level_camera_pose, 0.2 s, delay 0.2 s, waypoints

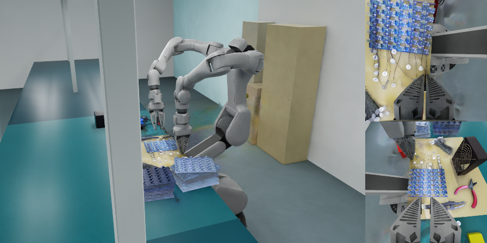R -151 727 1872, 11 91 -41, -97 0 -26, 29. L -3 791 1658, 0 100 0, 93 0 37, 1. Camera 809, 0 34 94, 100 0 0
R462682718511591459403500474029 L499698664500600500593500537001

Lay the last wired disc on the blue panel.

R462682718511590459403500475030 L499698664500600500593500537002
